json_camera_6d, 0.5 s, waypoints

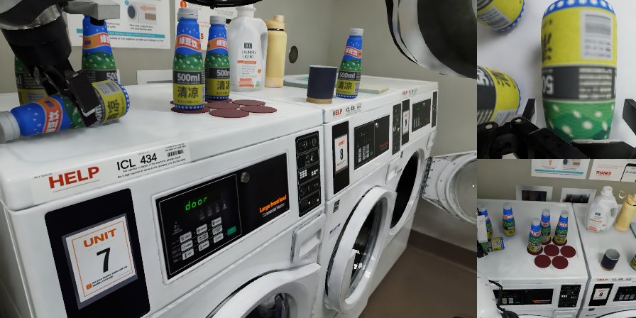R -280 -80 546, -3 64 77, 80 48 -36, 85. Camera 145, 5 -94 -33
{"arm": {"position": [-0.280, -0.080, 0.546], "rotation": [0.598, -0.602, 0.529, 0.801, 0.478, -0.362], "gripper": 0.085}}

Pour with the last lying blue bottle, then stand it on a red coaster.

{"arm": {"position": [-0.285, -0.076, 0.547], "rotation": [0.600, -0.594, 0.536, 0.799, 0.479, -0.364], "gripper": 0.081}}
